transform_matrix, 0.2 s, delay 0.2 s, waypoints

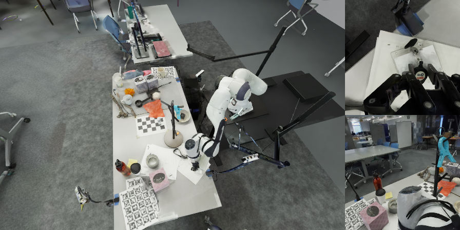R 527 397 52, -21 20 -96, 70 72 0, 31. Camera 811 676 1298, -15 -53 -83, -96 28 0
matrix: -0.687 0.696 -0.207 0.527 0.668 0.718 0.196 0.397 0.286 -0.004 -0.958 0.052; gripper: 0.031

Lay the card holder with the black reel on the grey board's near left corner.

matrix: -0.616 0.768 -0.174 0.514 0.743 0.640 0.195 0.344 0.261 -0.010 -0.965 0.072; gripper: 0.000
